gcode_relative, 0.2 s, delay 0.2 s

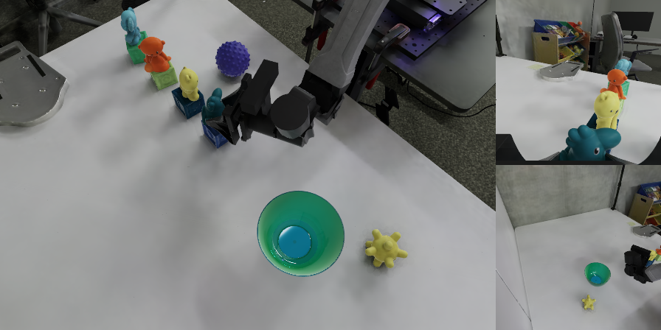R 553 -73 94, 39 -92 -10, -92 -39 4, 46. Camera 756 258 627, -29 -34 -89, -75 66 -1

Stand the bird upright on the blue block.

G91 G1 X-1.0 Y-0.8 Z-5.5 A-0.2 B0.0 C-0.3 S41.1
